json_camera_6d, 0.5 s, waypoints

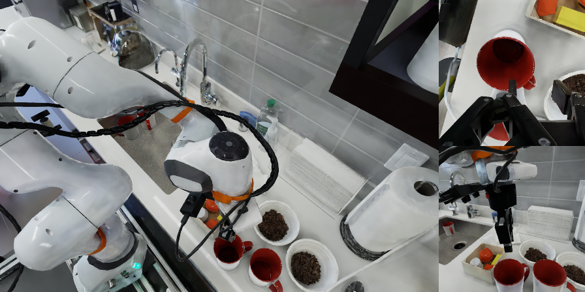R 42 229 699, 6 67 74, 41 -69 60, 46. Camera 1047, 0 -61 -79
{"arm": {"position": [0.042, 0.229, 0.699], "rotation": [-0.909, -0.267, 0.319, 0.411, -0.689, 0.597], "gripper": 0.046}}

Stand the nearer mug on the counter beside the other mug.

{"done": true}
